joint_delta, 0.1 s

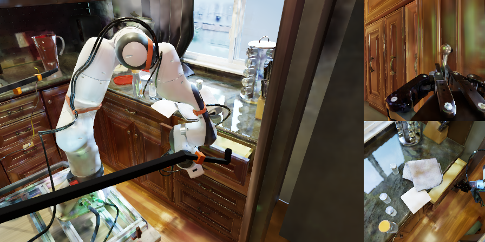R joints -28 26 -2 -140 107 129 -58, 483 -117 -126, 67 45 -59, 62 8 78, 11. Camera -223 -762 639, 59 62 -51, 73 -69 0

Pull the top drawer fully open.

R472438455401421503492489
